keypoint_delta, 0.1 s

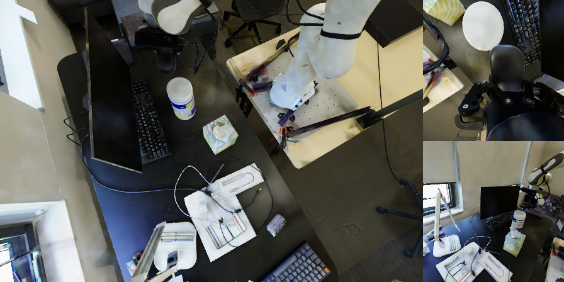R -164 627 553, 0 100 1, -100 0 9, 69. Camera 873, 2 96 29, 100 -2 0

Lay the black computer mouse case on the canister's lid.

R519487464458500500539500493
